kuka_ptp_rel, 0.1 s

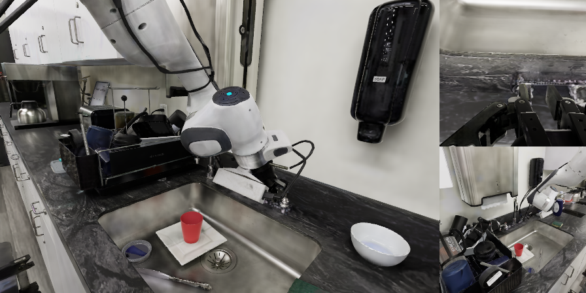R joints -15 38 7 -108 48 178 -60, 730 -154 86, 56 0 -83, -1 100 -1, 26. Camera 206 -458 399, 69 67 -28, 71 -71 4

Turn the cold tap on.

PTP_REL {A1 0.06, A2 -0.05, A3 -0.03, A4 -0.02, A5 0.21, A6 0.00, A7 -0.15}
GRIP(26.2)
